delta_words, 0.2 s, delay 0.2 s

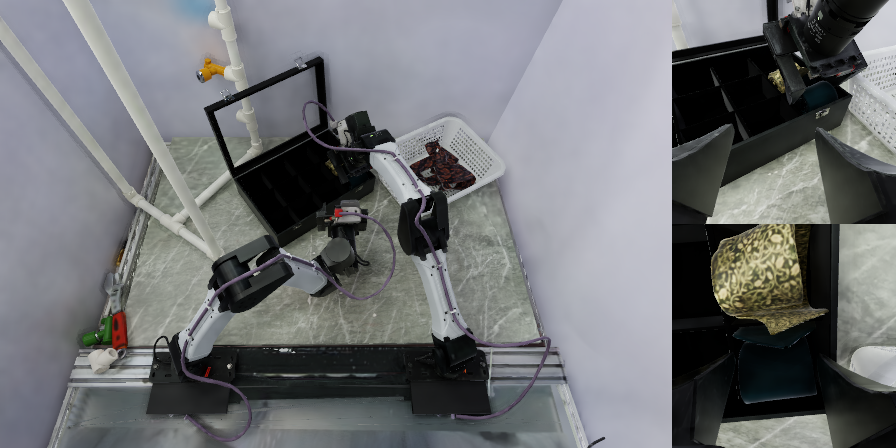R 63 895 701, -25 85 46, 84 -4 54, 75. L 22 827 539, -8 -10 99, 100 -1 8, 74. Camera 969, 1 86 50, 100 -2 0

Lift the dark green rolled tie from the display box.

R up 2 away 1 tipaway 0 close 34 L right 0 open 1
